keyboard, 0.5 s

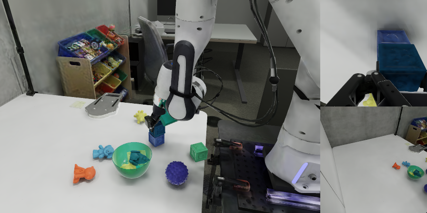R -16 568 797, -18 95 26, -83 0 -56, 51. Camera 657, 0 50 87, 100 0 0

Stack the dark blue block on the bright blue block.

> f1 x27
